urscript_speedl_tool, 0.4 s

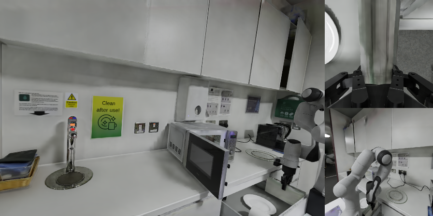R 914 568 1036, 0 100 0, 85 0 52, 41. Camera 489, 1 10 100, 100 -10 0

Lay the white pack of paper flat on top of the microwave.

speedl(in_tool([0.000, -0.107, -0.015, -0.06, 0.02, -0.52]), a=5)
rq_move(249)
